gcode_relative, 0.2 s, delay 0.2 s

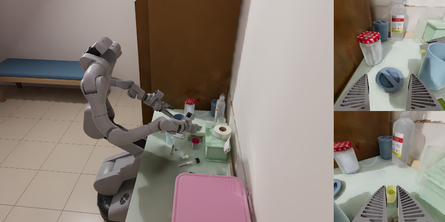R 569 81 51, 48 70 -53, 83 -56 0, 27. L 381 222 59, 81 11 -57, 12 -99 -1, 108. Camera 490 -1305 1122, -8 82 -56, 99 10 0

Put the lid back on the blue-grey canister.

T1 G91 G1 X-0.3 Y-1.4 Z4.8 A0.0 B0.0 C0.0 S26.8
T2 G91 G1 X0.0 Y0.0 Z0.0 A0.0 B0.0 C0.0 S109.2
